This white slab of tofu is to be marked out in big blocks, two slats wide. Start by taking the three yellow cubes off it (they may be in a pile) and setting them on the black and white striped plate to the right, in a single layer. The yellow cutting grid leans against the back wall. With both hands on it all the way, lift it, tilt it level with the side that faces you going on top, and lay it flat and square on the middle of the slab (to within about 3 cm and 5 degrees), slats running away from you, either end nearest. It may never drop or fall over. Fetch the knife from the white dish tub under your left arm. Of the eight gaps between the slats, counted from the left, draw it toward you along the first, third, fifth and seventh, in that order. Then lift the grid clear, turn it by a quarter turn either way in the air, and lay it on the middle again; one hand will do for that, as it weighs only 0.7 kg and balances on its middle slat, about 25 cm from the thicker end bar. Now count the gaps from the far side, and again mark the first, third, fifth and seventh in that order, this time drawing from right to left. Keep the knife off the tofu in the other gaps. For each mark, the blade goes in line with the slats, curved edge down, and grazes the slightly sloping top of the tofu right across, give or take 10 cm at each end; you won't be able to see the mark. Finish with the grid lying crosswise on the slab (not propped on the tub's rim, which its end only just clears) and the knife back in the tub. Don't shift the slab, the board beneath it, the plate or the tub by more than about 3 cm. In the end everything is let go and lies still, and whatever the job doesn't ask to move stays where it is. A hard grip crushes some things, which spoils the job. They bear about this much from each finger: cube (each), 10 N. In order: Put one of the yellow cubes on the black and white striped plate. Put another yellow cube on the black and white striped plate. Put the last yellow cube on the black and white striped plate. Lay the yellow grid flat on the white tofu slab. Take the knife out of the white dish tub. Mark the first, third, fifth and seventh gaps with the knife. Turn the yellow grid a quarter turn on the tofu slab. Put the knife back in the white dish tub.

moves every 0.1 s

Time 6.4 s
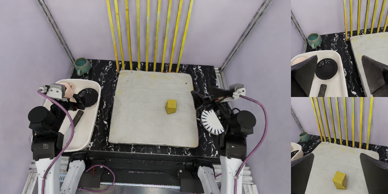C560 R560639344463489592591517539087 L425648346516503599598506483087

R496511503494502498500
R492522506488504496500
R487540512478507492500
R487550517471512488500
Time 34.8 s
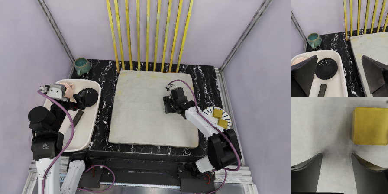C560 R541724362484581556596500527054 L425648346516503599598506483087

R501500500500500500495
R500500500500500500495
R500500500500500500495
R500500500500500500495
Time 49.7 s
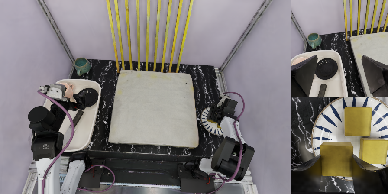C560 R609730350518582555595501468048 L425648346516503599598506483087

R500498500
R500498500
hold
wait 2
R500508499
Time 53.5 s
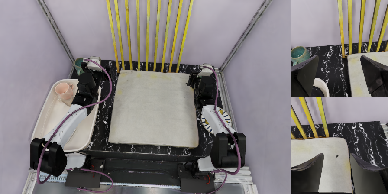C560 R574686400506517598600502493049 L445664397509499600599505491083

R468408574549496498500 L522468576522491493500
R470413573546496498495 L521472576520492494500
R471420571543496498500 L518477575517493494500
R477433567536497499500 L512482572514494495500
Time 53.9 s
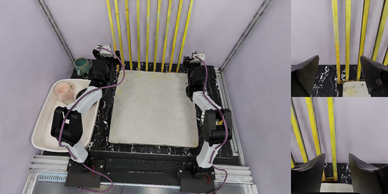C560 R566673426502482598600500498045 L454663423503485599600502497082

R480445563529497499500 L508486568511495496500
R485459552521497499500 L503489558509497497500
R488468544515498499500 L499492550506498498500
R491476530509498500500 L497495534504498499500
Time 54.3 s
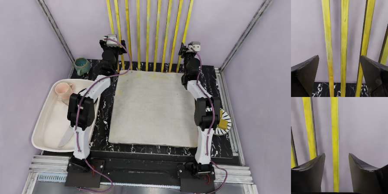C560 R564666445500464593600499499045 L458663442500477597600499499082

R493481521506498500500 L494497525
R494486510503498500500 L495499513
R495488505 L497499507
R495490502 L497500503
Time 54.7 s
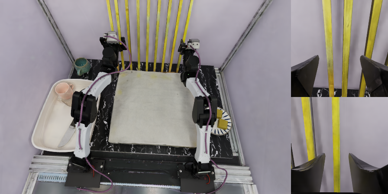C560 R563665449500461592600499500045 L457662447499476597600498500082

R495490501 L497499502
R495490501 L497499502
R495490501 L498499502
R496491501 L498501501
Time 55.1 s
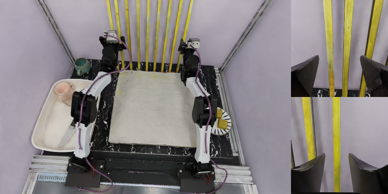C560 R563663449499460592600498500045 L457661447499476597600498501082

R497494500 L499503501
R498499500 L500503500
R498502500 L500502500
hold
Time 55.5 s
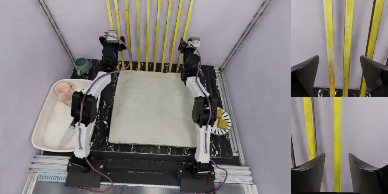C560 R562662449499460592600498501045 L457662447499476597600498501082

hold
hold
hold
hold
hold
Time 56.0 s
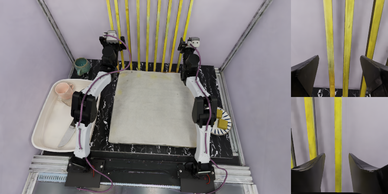C560 R562662449499460592600498501045 L457662447499476597600498501082

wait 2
R500502508 L500502506
R500503516 L499504513
R499505524 L499505519499501500500
R499509528 L498506522
